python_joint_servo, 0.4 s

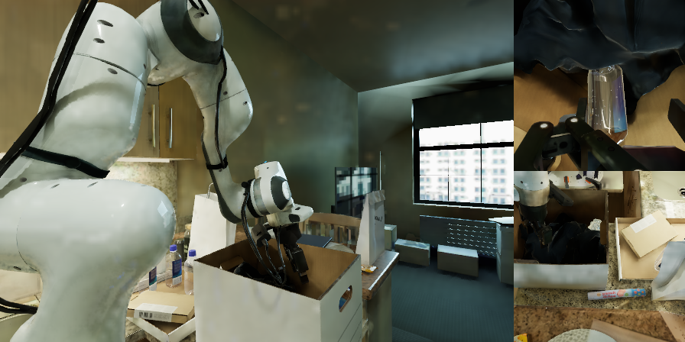R joints 22 14 -22 -136 -19 160 65, 554 -22 202, 20 -20 -96, 71 70 0, 78. Camera -106 -354 514, 80 59 0, 59 -80 -1
arm.servo_j([0.387, 0.247, -0.387, -2.379, -0.327, 2.791, 1.131])
arm.gripper.move(0.078)

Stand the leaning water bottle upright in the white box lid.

arm.servo_j([0.398, 0.417, -0.466, -2.338, -0.445, 2.963, 1.180])
